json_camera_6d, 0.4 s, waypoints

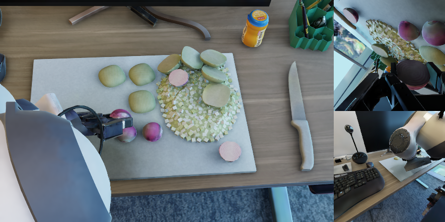R -100 20 892, 74 -12 66, -67 -16 72, 49. Camera 861, 6 -54 -84
{"arm": {"position": [-0.100, 0.020, 0.892], "rotation": [-0.023, 0.979, 0.202, -0.674, -0.164, 0.720], "gripper": 0.049}}

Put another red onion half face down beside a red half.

{"arm": {"position": [-0.148, 0.032, 0.930], "rotation": [-0.432, 0.679, 0.594, -0.535, -0.723, 0.437], "gripper": 0.008}}
